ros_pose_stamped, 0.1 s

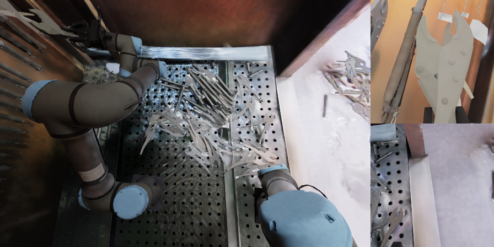R 375 -548 549, 48 -1 -88, 0 -100 1, 87. L 654 689 455, -7 96 29, 95 -2 30, 25. Camera 171 93 985, 24 6 -97, 10 -99 -4
right_pose: {position: {x: 0.3751, y: -0.5481, z: 0.5487}, orientation: {x: 0.969, y: 0.002, z: 0.246, w: 0.006}}
right_gripper: {position: 0.0870}
left_pose: {position: {x: 0.6544, y: 0.6895, z: 0.4549}, orientation: {x: -0.332, y: -0.496, z: -0.634, w: 0.491}}
left_gripper: {position: 0.0250}

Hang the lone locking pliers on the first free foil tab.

left_pose: {position: {x: 0.6545, y: 0.6905, z: 0.4564}, orientation: {x: -0.332, y: -0.496, z: -0.634, w: 0.491}}
left_gripper: {position: 0.0002}
